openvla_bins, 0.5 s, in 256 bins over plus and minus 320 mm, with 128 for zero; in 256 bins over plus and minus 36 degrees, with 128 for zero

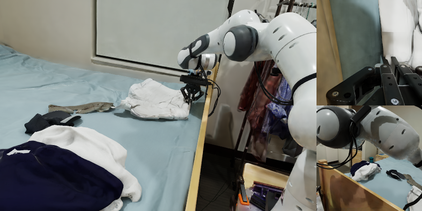R 175 -9 1245, -11 91 41, -94 -22 25, 9. Camera 522, 11 -91 -40

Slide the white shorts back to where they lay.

128 117 89 128 128 128 2
